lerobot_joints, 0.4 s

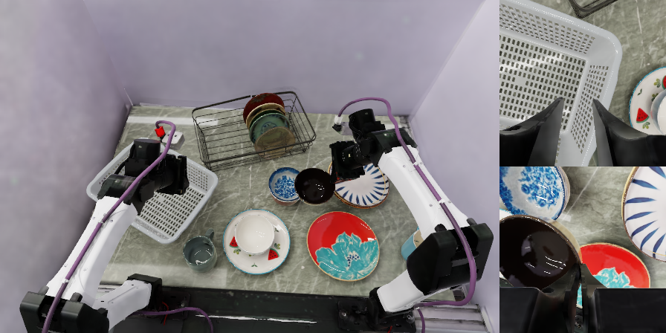R joints 14 93 87 -60 -12 4, 328 -186 183, 33 29 -90, 25 -94 -21, 4. L joints -8 64 58 -40 7 -2, 292 245 191, 67 -21 -71, -19 -97 11, 36. Camera -122 24 903, 55 3 -83, 5 -100 -1
{"right_j1.pos": 13.6, "right_j2.pos": 92.7, "right_j3.pos": 87.0, "right_j4.pos": -60.3, "right_j5.pos": -12.0, "right_j6.pos": 4.4, "right_grip.pos": 4, "left_j1.pos": -7.5, "left_j2.pos": 63.6, "left_j3.pos": 57.9, "left_j4.pos": -39.8, "left_j5.pos": 7.0, "left_j6.pos": -1.8, "left_grip.pos": 39}

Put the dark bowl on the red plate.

{"right_j1.pos": -5.0, "right_j2.pos": 73.5, "right_j3.pos": 63.7, "right_j4.pos": -64.1, "right_j5.pos": -22.3, "right_j6.pos": -16.5, "right_grip.pos": 0, "left_j1.pos": -7.5, "left_j2.pos": 63.6, "left_j3.pos": 57.9, "left_j4.pos": -39.8, "left_j5.pos": 7.0, "left_j6.pos": -1.8, "left_grip.pos": 39}
